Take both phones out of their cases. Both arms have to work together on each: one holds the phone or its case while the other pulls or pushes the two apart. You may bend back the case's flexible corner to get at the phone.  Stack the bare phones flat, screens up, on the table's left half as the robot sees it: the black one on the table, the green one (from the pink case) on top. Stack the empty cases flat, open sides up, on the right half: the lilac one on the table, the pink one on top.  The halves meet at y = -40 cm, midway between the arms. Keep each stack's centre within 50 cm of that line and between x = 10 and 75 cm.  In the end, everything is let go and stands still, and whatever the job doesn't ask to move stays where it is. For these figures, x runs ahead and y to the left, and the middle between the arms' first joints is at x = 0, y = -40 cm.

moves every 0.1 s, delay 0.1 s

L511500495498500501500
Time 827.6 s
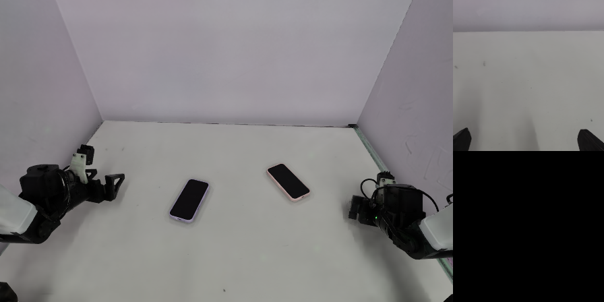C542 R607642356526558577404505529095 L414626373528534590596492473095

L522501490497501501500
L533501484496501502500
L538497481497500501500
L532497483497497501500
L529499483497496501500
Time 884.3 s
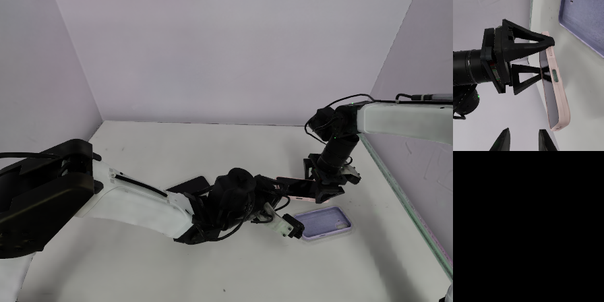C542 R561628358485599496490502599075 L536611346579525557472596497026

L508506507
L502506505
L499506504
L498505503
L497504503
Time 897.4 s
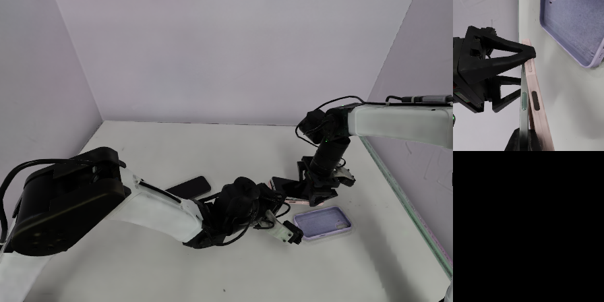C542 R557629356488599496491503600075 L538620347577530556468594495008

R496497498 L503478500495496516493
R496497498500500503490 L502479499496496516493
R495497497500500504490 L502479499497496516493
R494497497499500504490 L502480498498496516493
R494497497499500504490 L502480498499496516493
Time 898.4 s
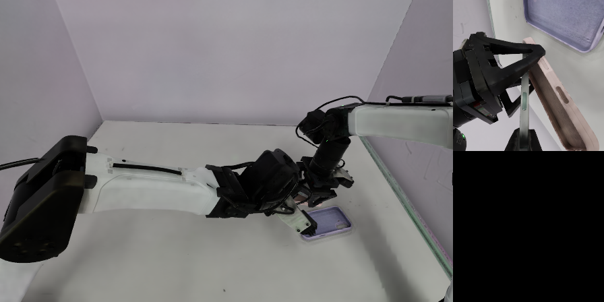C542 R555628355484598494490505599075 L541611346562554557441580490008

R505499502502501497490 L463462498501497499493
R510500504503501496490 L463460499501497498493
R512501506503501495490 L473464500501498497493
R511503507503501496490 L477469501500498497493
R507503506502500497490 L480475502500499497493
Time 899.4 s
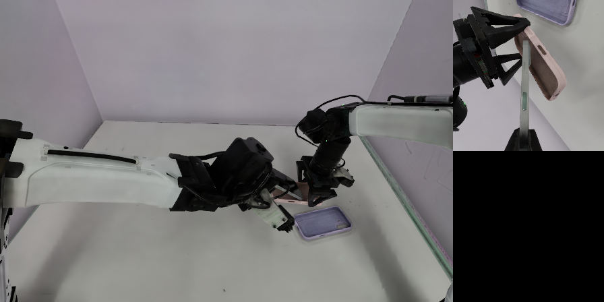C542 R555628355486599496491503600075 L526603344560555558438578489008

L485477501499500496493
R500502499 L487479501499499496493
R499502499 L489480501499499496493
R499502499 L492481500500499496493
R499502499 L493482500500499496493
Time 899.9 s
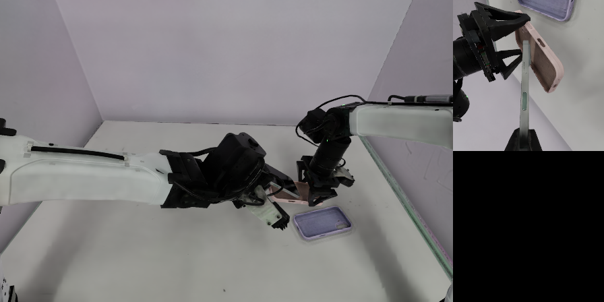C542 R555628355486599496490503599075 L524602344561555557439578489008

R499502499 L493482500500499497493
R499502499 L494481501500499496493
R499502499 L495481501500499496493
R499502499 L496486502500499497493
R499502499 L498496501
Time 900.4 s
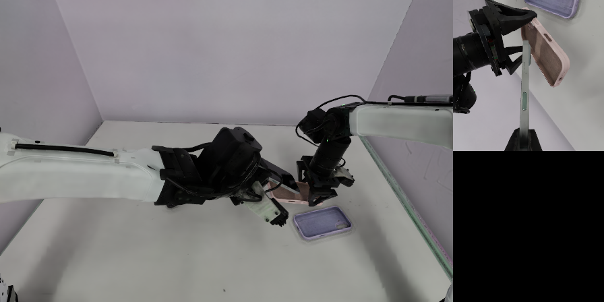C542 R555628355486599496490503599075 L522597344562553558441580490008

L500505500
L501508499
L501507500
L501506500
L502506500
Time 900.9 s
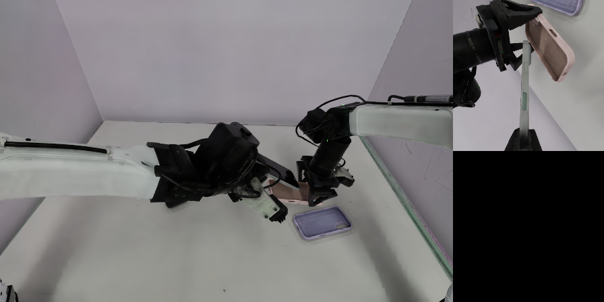C542 R555628355486599496490503599075 L522595345562553558441580490008

L502506500
L501505500
L501505500
L501505500
R503500500501499499490 L492506497500501498493
R506501501503497498490 L483506494500501496493
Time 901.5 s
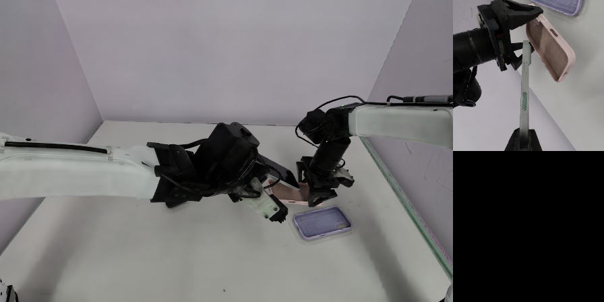C542 R555628355486599495490503599075 L522596345562553558442580489008

R511502501505495496490 L469507494500500493493
R514500502507492495490 L461492498501498489493
R516496505508492495490 L463477503503497486493
R517492509511491495490 L463478508504495486493
R519489509512491494490 L463484510504494486493
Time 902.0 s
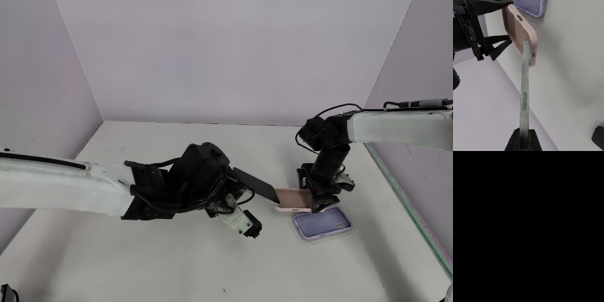C542 R558633353489599494484504599075 L508606342562555556442580485008

R518487508512491494490 L466487510504494487493
R517486509513491494490 L466487510504494486493
R518486510513490494490 L468484511505494485493
R518487509512491494490 L471483511505495484493
R518487509512491493490 L469485512505494485493
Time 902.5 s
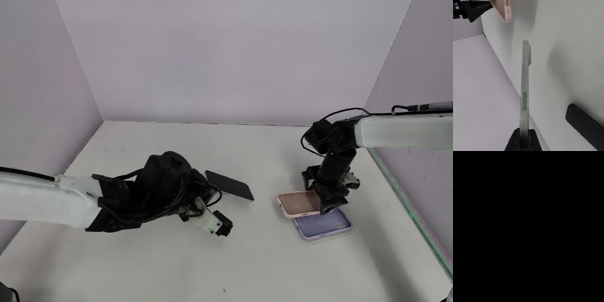C542 R564634353495600500474499596075 L492611345559552561449583479008

R518487509512491493490 L469487513505493485493
R518488509511491493490 L471487512505494485493
R518487508511492493490 L471489513506492485493
R518487507510492493490 L471490514506491485493
R517488506510493493490 L473489514507491485493
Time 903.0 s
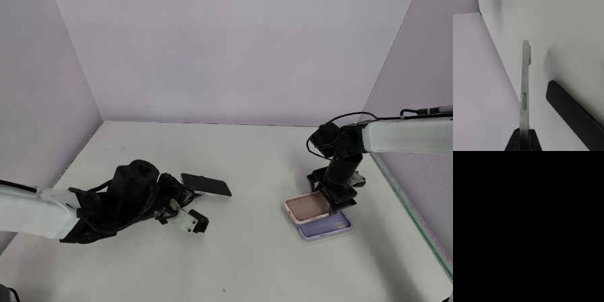C542 R569635352501600505464496593075 L477617349556548567458587473008

R516488502508495494490 L472492515507490485493
R516489498506498495490 L472493517507490485493
R514489496505500497490 L475495516507490486493
R515490492504501497490 L479503515507491486493
R516492489503501497490 L484509513506492486493
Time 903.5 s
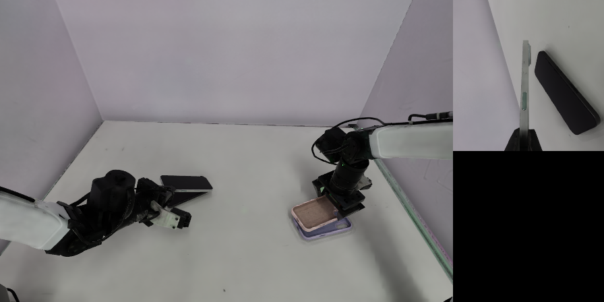C542 R573636349505600506460496592075 L463622354550542576470590469008

R513498492502500496490 L492510510506495488493
R511503496500500496490 L498505509507497490493
R508504501500500496490 L503500506507499492493
R507506502499500496490 L502502503506500494493
R507509501498500496490 L501501501504500496493
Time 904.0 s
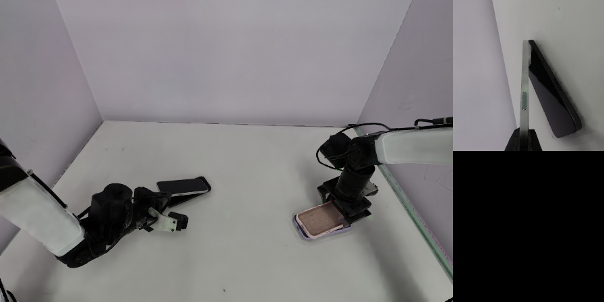C542 R576637345507600504461499592075 L460630356549537579479593470008

R507509500498499496490 L500501501503500497493
R506506501499499496490 L499503500498500500514
R506505501499499496490 L499505500493500503509
R506504501500500496490 L499509500489500506513
R506503502500500496490 L500509501486500508500
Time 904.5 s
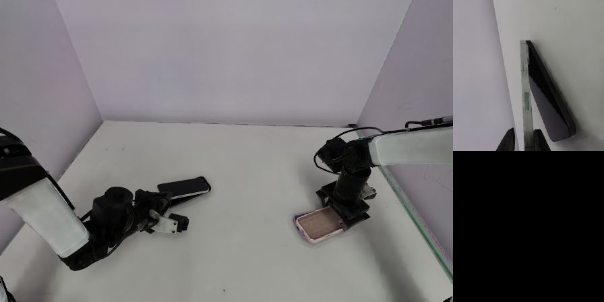C542 R576641344508600499460504592075 L460633356548538579479593468018

R505500503501500497490 L502508503486501508507
R505500503501500497490 L501513502484501509505
R506500503501500496514 L500517499482501510508
R506500503501500497510 L500519498482501511505
R505500502501500497519 L497512491486501508500
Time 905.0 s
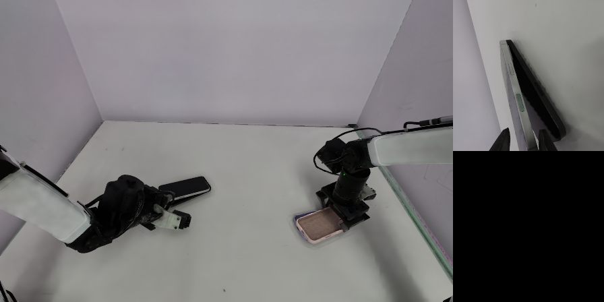C542 R576641343509600498460505592081 L461636358544554572471584454028

R504500504502500497509 L492507486491501505500
R503489506503500498507 L486502477495501503500
R502478510505500499500 L483501471497501502500
R501464509505500499500 L483495469497501502500
R500450511506500500500 L485488472
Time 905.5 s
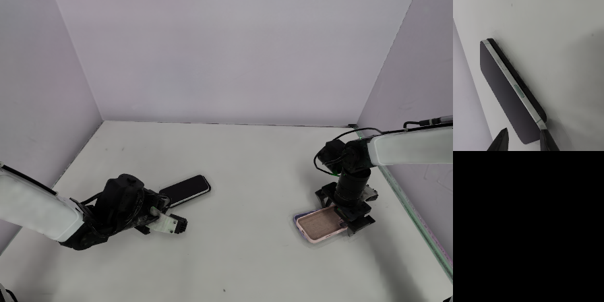C542 R577640342511599497460507592094 L457637353541561568468579448029

R499444507505500501500 L486478474498500502500
R500445501503500501500 L485474472497500503500
R501460495 L485488475495500505500
R502474493 L487505480493500507500
R501483492 L488521485492499508500
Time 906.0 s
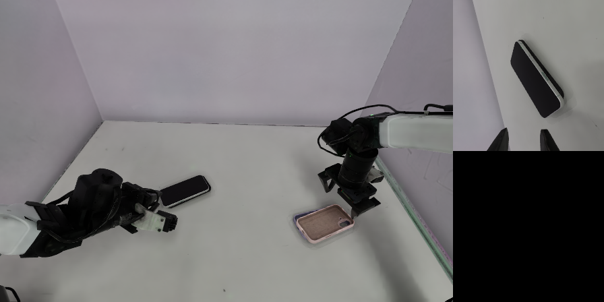C542 R577627347511599502460503592094 L455623347546555570473584453029

R500485495 L490524488492499508500
R499485498 L492519490494500507500
R499485499 L492518491495500506500
R499486500503500502500 L493515492496500506500
R498489500502500502500 L495511494497500504500
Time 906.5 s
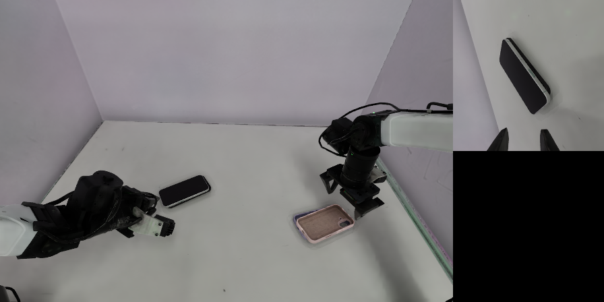C542 R578625345512599500460505592094 L453626345543561567469580448029

R498495500 L498505498
hold
R499503499
R499503499 L501498501
R499503499 L501497501
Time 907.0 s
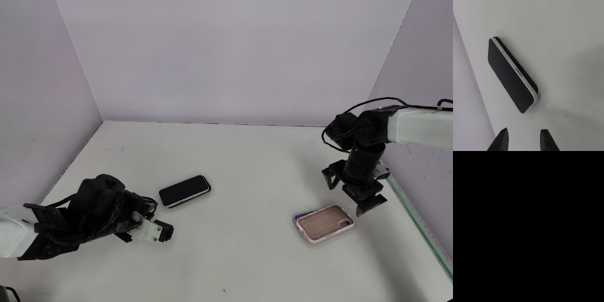C542 R578623345511599502460502592094 L452629343541564566467577446029

R499503499 L501498501
R499503499 L501498501
R499503500 L501498501
R500503500 L501498501
R500503500 L501498501
R500503500 L501498501
R500503500 L501498501
R500503500 L501498501
R500502500 L501498501
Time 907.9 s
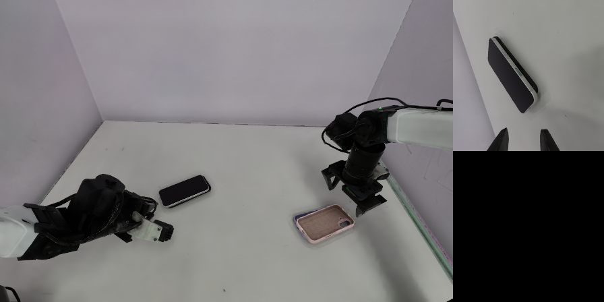C542 R577623345510599502460503592094 L452629343541564566467577446029

L501498501
L501498501
L501498501
L501498501
L501498501
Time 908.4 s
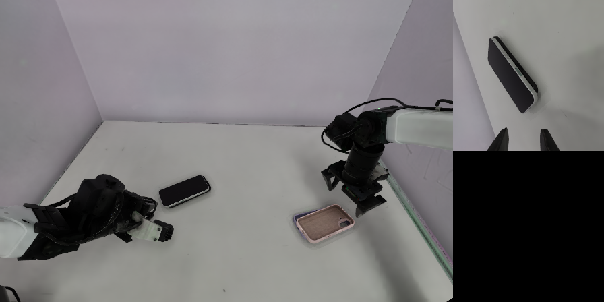C542 R577623345510599501460503592094 L452629343541564566467577446029

L501498501
L501498501
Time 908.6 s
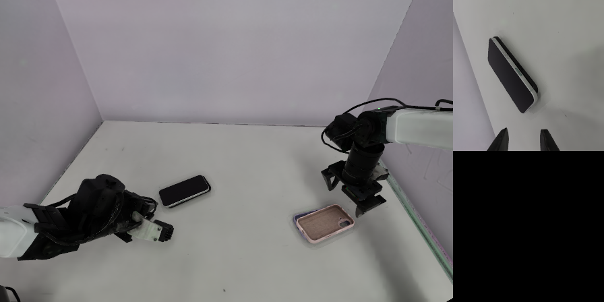C542 R577623345510599501460503592094 L452629343541564566467577446029

done
